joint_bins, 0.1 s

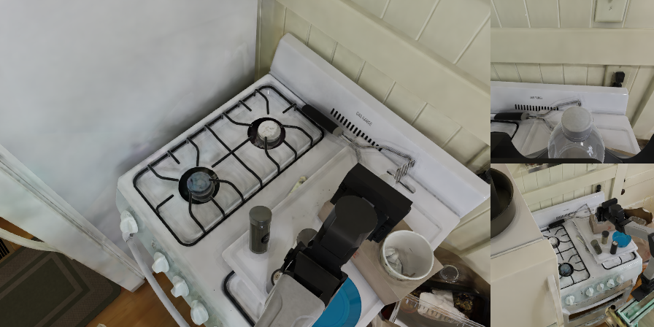R joints -3 92 62 16 5 1, 496 -35 197, 96 -13 -24, -13 -99 0, 53. Camera 148 9 815, 38 27 -88, 58 -82 1

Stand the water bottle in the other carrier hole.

128 128 128 127 128 128 255
